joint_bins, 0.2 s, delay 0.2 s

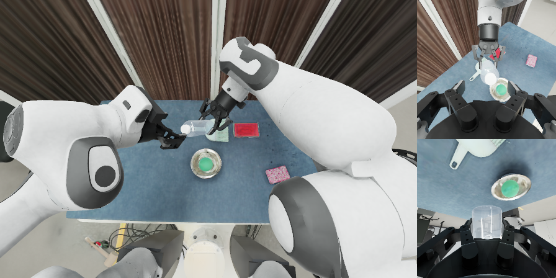R joints 14 35 -2 -90 42 91 -3, 527 39 190, -55 55 -63, -69 -72 -2, 50. L joints -22 -34 10 -157 -31 154 12, 447 124 337, 45 -43 -78, -70 -72 -1, 84. Camera 223 -1 800, 38 4 -92, 9 -100 -1

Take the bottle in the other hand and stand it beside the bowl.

128 128 128 128 127 128 128 31 131 129 125 128 125 127 130 254
